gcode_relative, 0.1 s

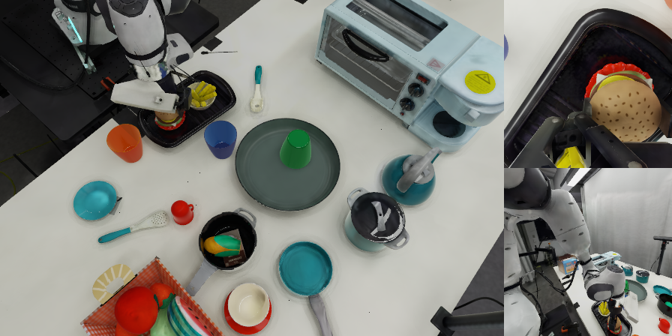R 375 -79 48, 0 1 -100, -87 -49 -1, 64. Camera 910 -370 857, -30 34 -89, 75 66 0

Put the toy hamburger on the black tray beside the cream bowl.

G91 G1 X0.0 Y0.0 Z0.0 A-0.1 B-0.1 C0.0 S79.9
